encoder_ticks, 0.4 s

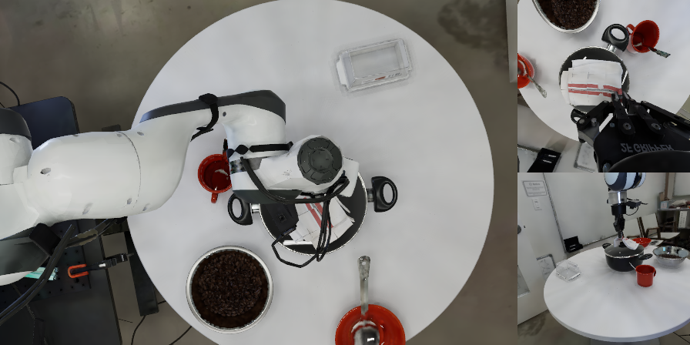R joints 8 33 -11 -102 8 134 -25, 654 -18 216, -2 1 -100, -31 95 1, 9. Camera 547 -76 1386, 2 7 -100, 98 -22 1
2138,2419,1926,884,2137,3568,1768,9

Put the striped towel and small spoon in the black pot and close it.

2146,2458,1934,882,2144,3623,1786,0
